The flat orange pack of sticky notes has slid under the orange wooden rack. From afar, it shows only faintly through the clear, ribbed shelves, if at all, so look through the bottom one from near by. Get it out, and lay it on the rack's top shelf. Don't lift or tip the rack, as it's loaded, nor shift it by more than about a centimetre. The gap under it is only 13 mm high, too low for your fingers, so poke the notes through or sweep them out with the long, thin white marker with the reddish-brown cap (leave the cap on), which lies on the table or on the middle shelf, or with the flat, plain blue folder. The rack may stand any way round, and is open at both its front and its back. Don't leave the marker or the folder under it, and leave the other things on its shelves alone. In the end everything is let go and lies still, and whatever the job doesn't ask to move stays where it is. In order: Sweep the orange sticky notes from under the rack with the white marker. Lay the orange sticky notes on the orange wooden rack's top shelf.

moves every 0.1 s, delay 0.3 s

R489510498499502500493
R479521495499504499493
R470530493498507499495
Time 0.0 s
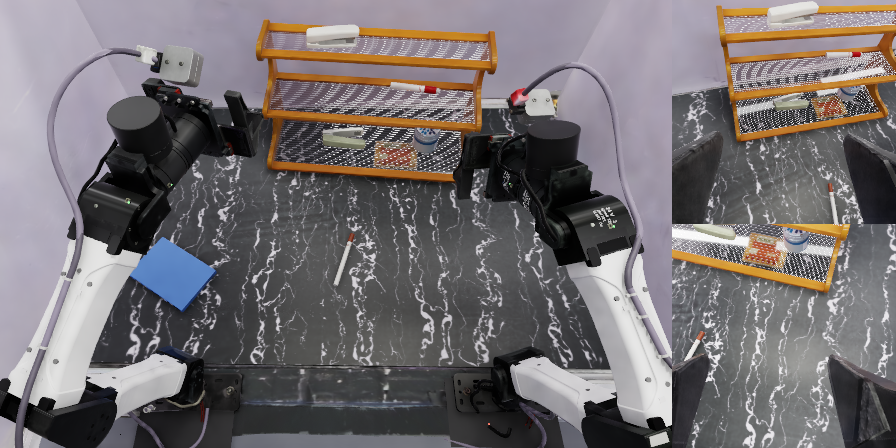C559 R556653368482546587598510515091 L457629379534510594594488468092

R478520496500508500500
R483514500503512501492
R484514503504514501492
R475524500502513500494
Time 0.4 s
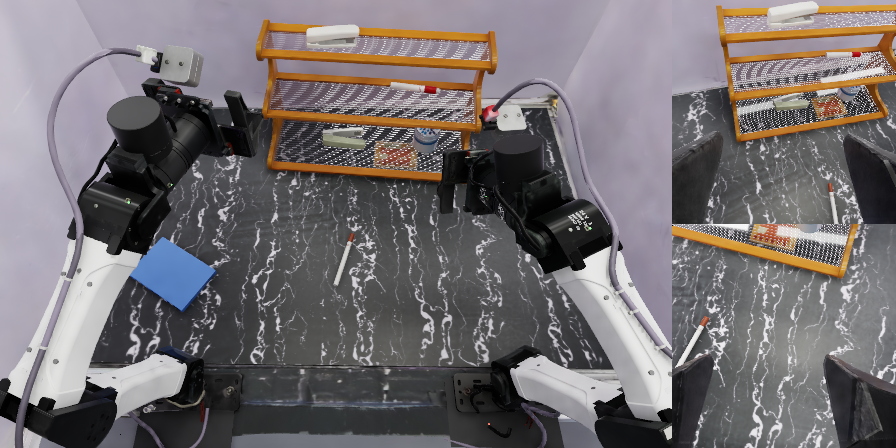C559 R548662365481551584598508517085 L457629379534510594594488468092

R479519500501511500500
R482518502502513501492
R481518501503514501492
R475524498502513501494
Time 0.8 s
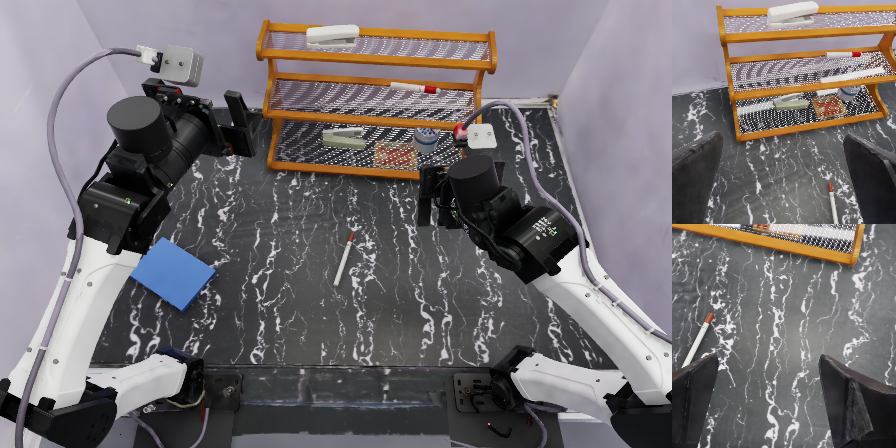C559 R541669363487552584599506511078 L457629379534510594594488468092

R480521499502511500500
R481520499502512501491
R481520499503513501491
R474524497503513501494
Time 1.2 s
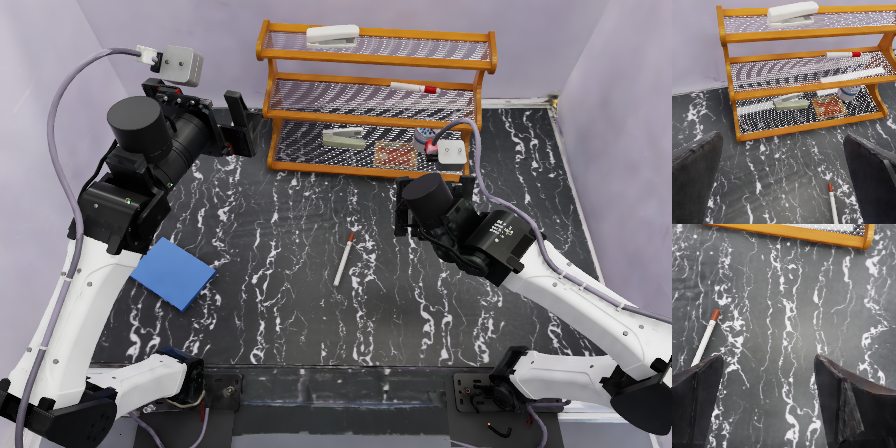C559 R533676362494554584600504505070 L457629379534510594594488468092

R480520497502511500500
R481519497502511500492
R481517497503512500492
R476520495503512499494
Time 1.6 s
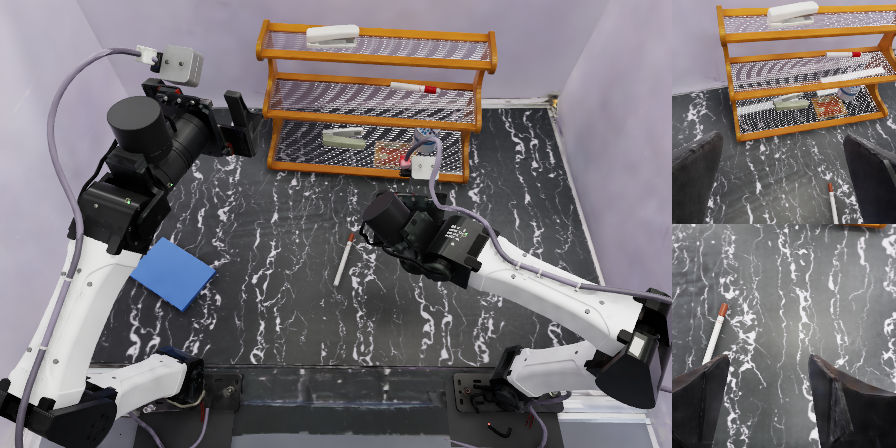C559 R524685360500555583600503498062 L457629379534510594594488468092

R480514496503509499500
R482514496503510500492
R482513497503511500492
R475517496503511499494
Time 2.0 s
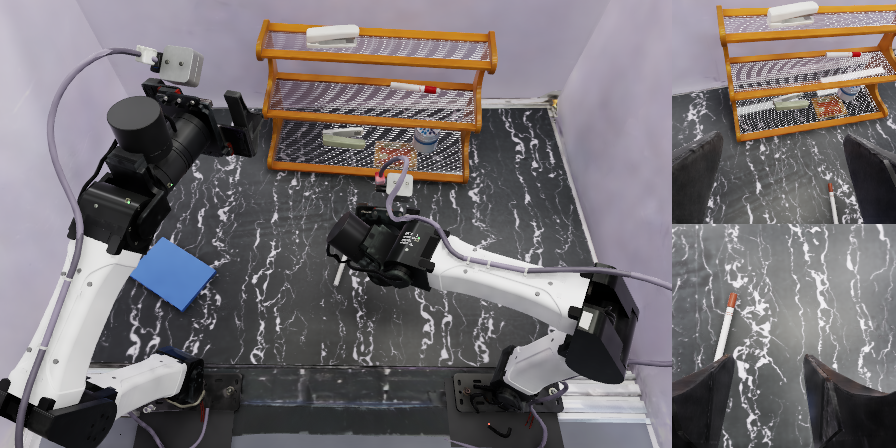C559 R516694358507557582600502490054 L457629379534510594594488468092

R481514496503508498500
R484516495503508498493
R486517495504509498493
R482518496504509498495
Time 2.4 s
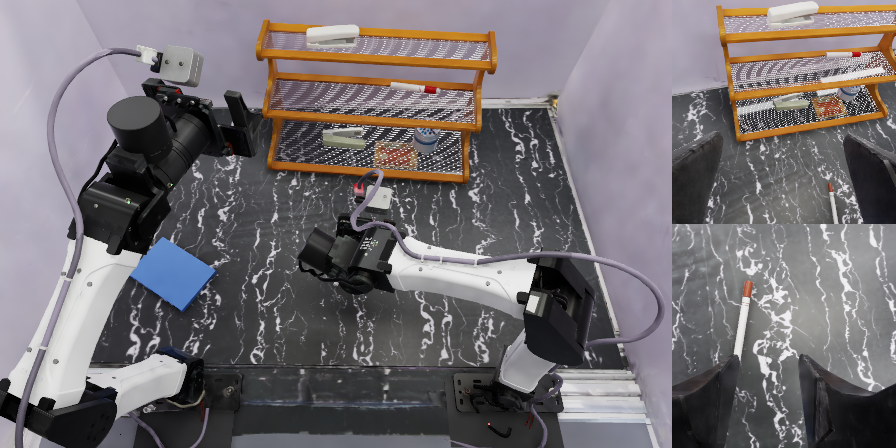C559 R508702357512559580599502483047 L457629379534510594594488468092

R483525495504507497494
R489525496504505496494
R492520498504504497500
R494510500505503498500
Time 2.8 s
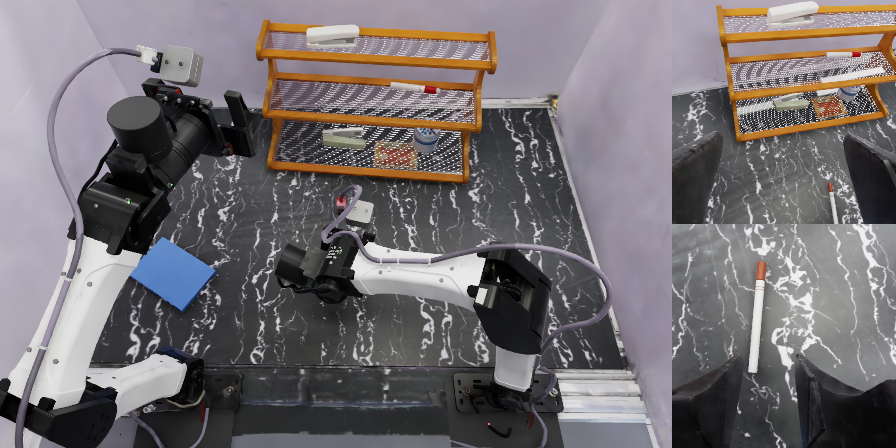C559 R501710355518560578597502477040 L457629379534510594594488468092

R494506501505502499495
R493504501506502499495
R493504501505501499500
R493505500505501498500
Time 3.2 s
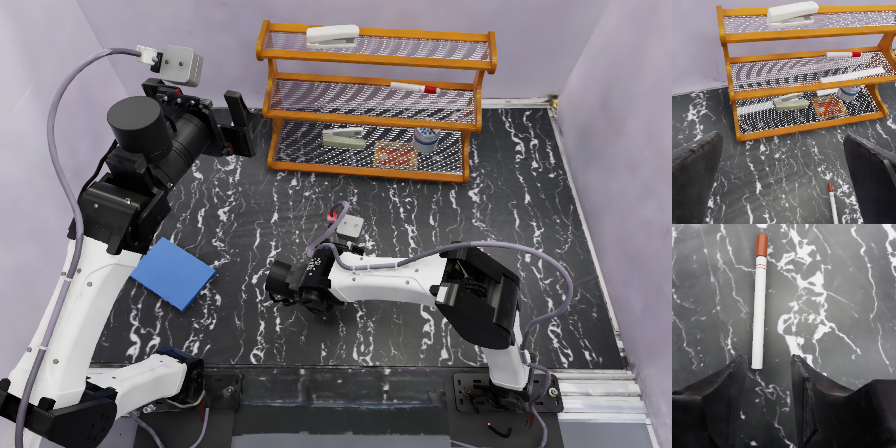C559 R498720354522561576596499473034 L457629379534510594594488468092

R495503500505500498500
R495501501505500498500
R495501501505500498500
R495501501505500498500
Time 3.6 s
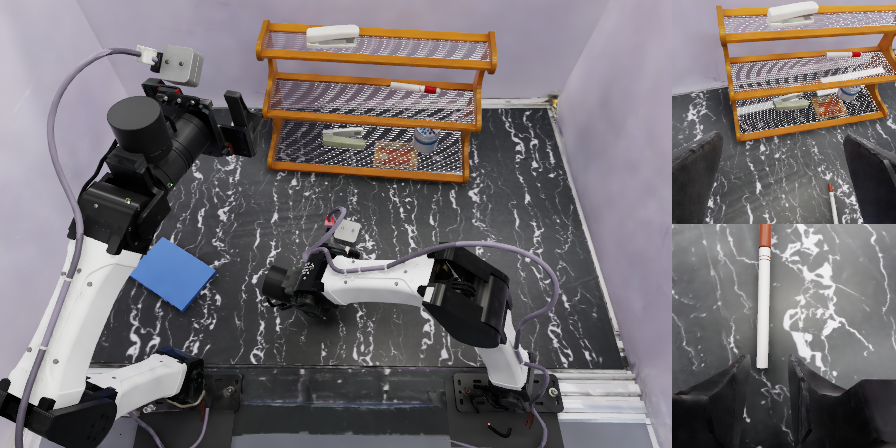C559 R497723354523561576596499471030 L457629379534510594594488468092

R496501501505500498500
R497498501505500498500
R497495501505500498500
R498493501505500498500
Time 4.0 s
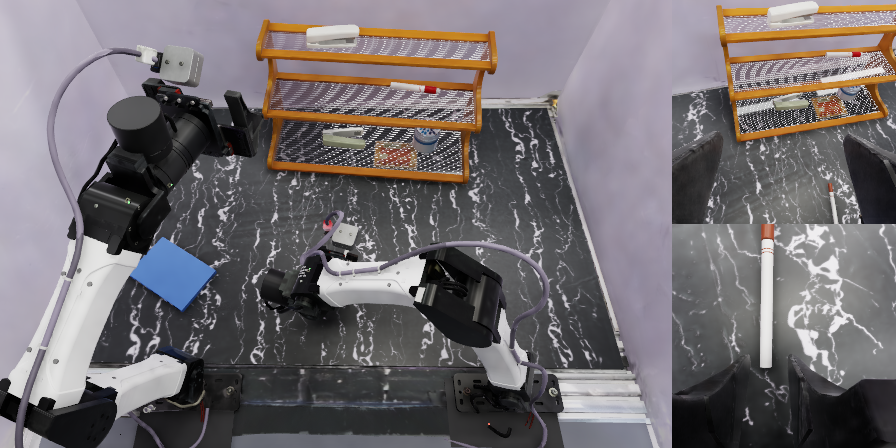C559 R496726353524561576596499471030 L457629379534510594594488468092

R498492501505499498500
R500493501505499497500
R500493501505499497500
R500493501504499497500
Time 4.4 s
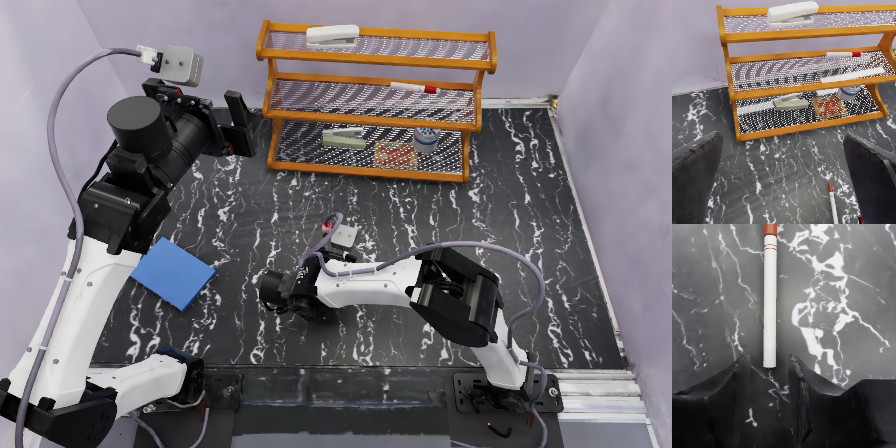C559 R495727353524561576595500470030 L457629379534510594594488468092

R502495501503500498500
R504497501
R505500501
R503501500
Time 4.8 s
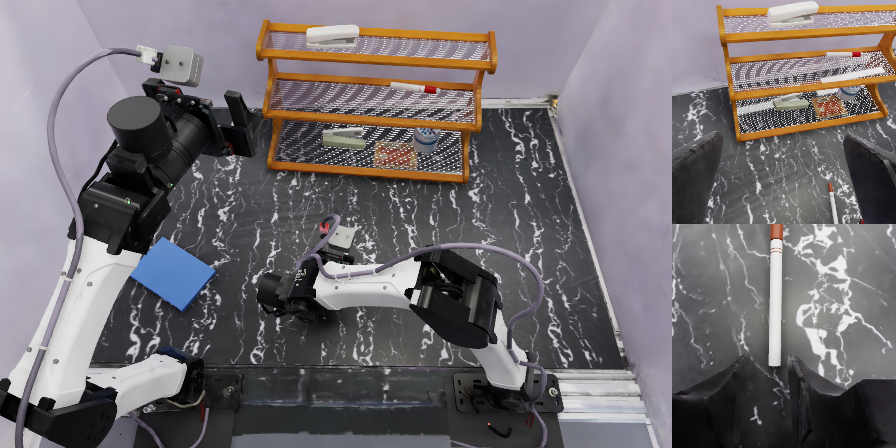C559 R494725353523558578596501471030 L457629379534510594594488468092

R502501500
R501501499
R501501500
hold
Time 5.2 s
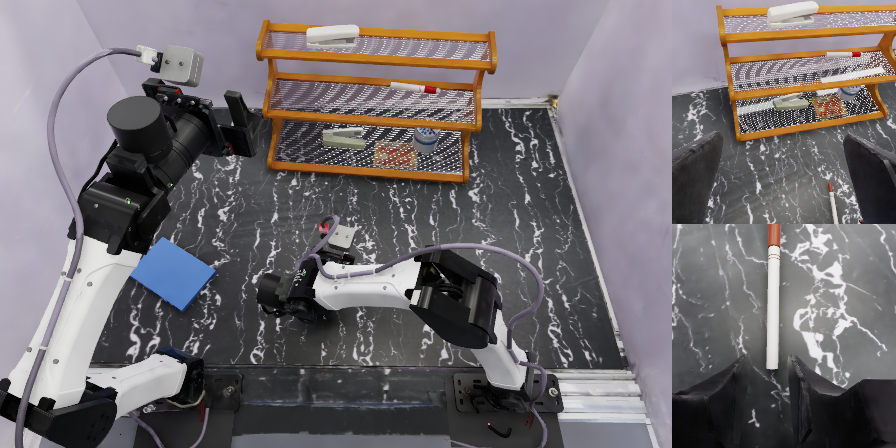C559 R495725354524557579596500471030 L457629379534510594594488468092

R500506499
R500511498
R500515498
R500517499
R500517499
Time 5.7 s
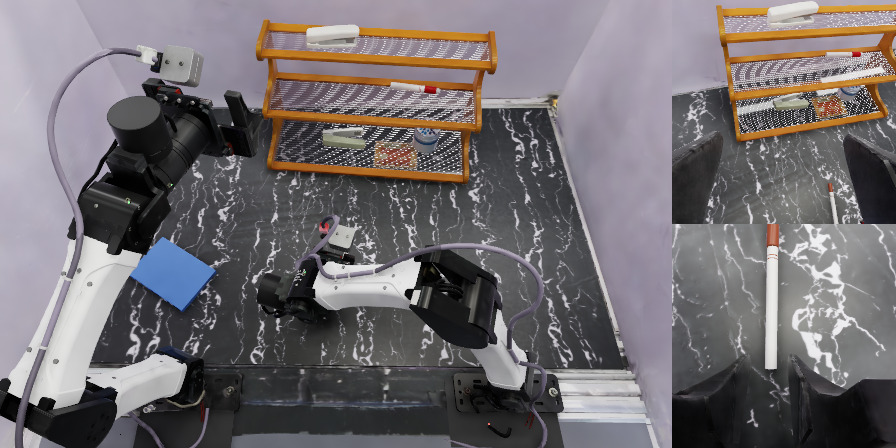C559 R495725354524557579596500471030 L457629379534510594594488468092

R499513499
R498512499
R499512499
R499514498
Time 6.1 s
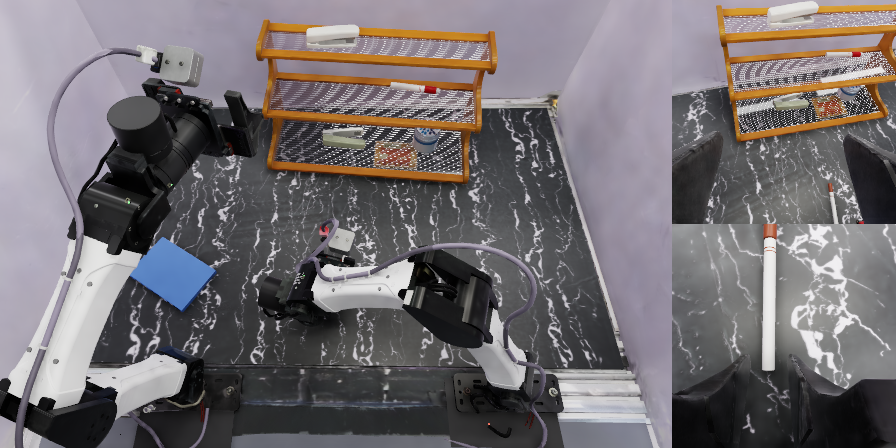C559 R495728354525557579596498471030 L457629379534510594594488468092

R500513498
R500510498
R500507499
R499505499
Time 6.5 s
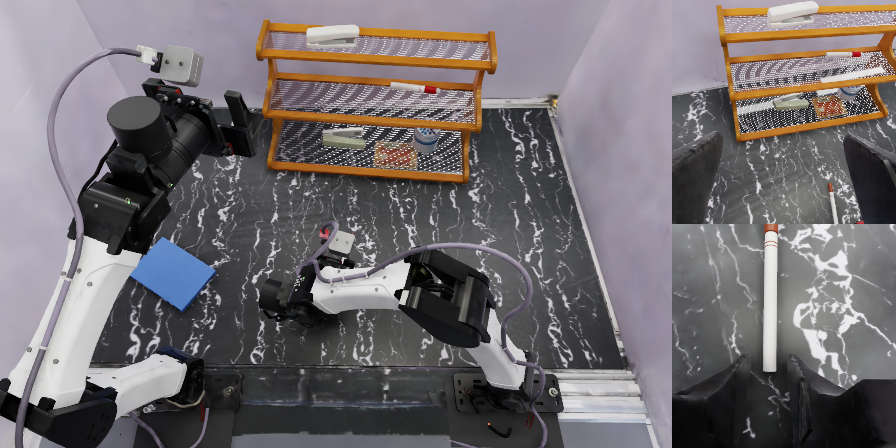C559 R495731354525557579596499471030 L457629379534510594594488468092

R499504498
R500504498
R500504498
R500503499
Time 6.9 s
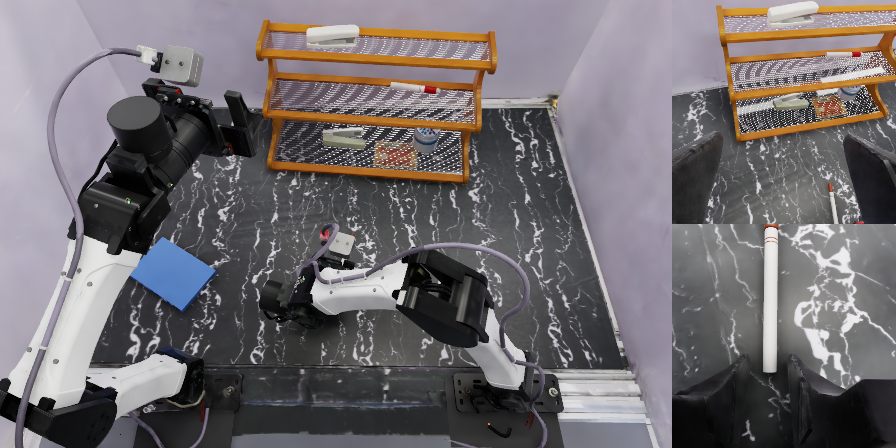C559 R495732354525557579596499471030 L457629379534510594594488468092

R499502499
R499502499
R500502498
R500502498
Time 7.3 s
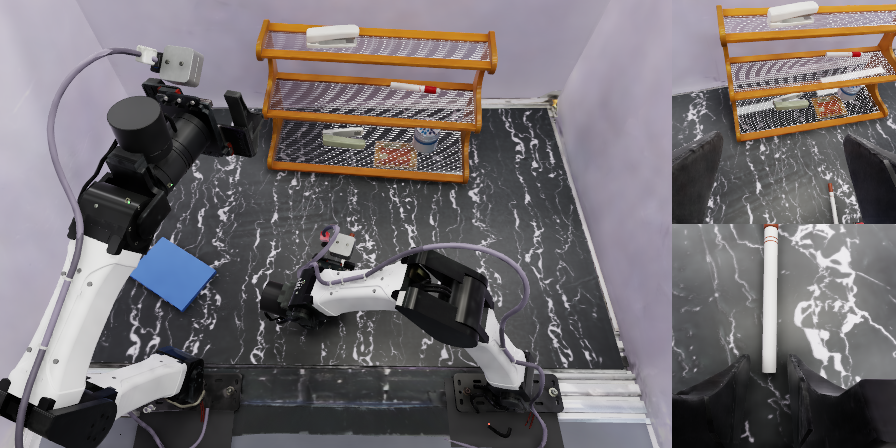C559 R495732354525556579596499471030 L457629379534510594594488468092

R500502498
R500501498499500500490
R500499498498500500490
R501499498498500500473
R501499498498500499479
R501499498498500499488
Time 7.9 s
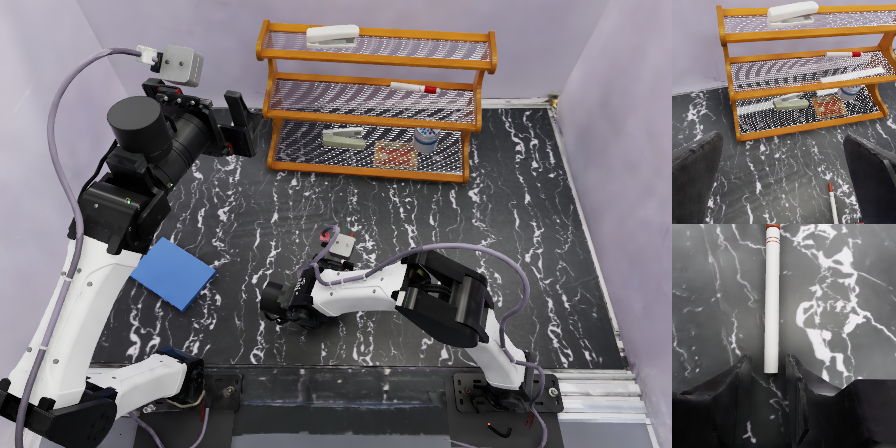C559 R495732354524556580596500471025 L457629379534510594594488468092

R501499498498500499492
R501499498498500499492
R501499498498500499492
R505485504500497497492
